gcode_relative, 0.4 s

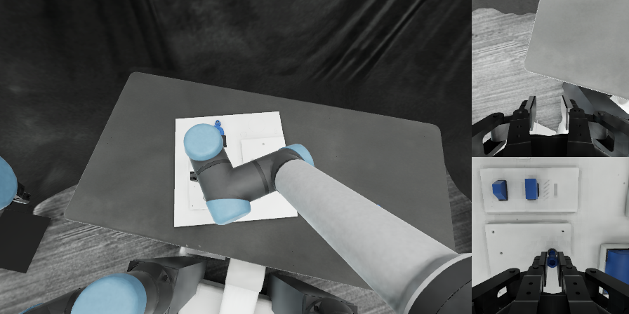R 331 126 58, 1 0 -100, 26 -97 0, 11. L 164 506 268, 0 0 -100, 26 -96 0, 29. Camera 143 26 758, 37 7 -93, 18 -98 0

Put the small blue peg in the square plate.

T1 G91 G1 X0.7 Y-0.1 Z-1.5 A0.0 B0.0 C0.0 S0.0
T2 G91 G1 X0.0 Y0.0 Z0.0 A0.0 B0.0 C0.0 S29.0
